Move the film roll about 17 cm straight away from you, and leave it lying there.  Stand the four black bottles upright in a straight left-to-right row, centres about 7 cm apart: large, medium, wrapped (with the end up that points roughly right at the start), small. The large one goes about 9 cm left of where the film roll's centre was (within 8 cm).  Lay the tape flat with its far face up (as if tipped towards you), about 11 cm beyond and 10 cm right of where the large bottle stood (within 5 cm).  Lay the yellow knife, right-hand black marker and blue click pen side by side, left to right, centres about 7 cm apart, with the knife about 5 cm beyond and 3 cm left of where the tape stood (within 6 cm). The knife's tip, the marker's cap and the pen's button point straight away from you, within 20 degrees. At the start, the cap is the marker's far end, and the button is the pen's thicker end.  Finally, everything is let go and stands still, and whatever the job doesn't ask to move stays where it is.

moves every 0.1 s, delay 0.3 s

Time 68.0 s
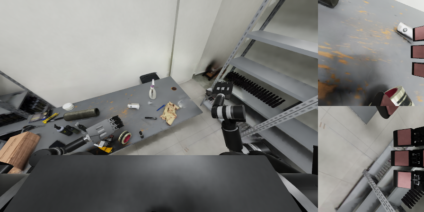C553 R621638377485563576599504516039e621648272 L418677317565575487485496401080e344640205 E500552

L566502498501510500500
L562508497500510500500
L559513497500510500500e527514527
L542512499500507499500e517509521
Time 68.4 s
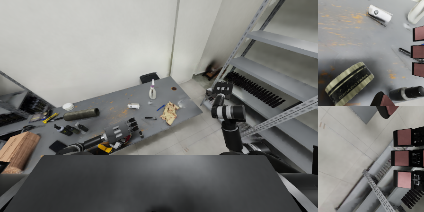C553 R621638377485563576599504516039e621648272 L443678316562575479471497404080e356649214 E500552

L527509499500504499500
L513505499
L504501500
hold
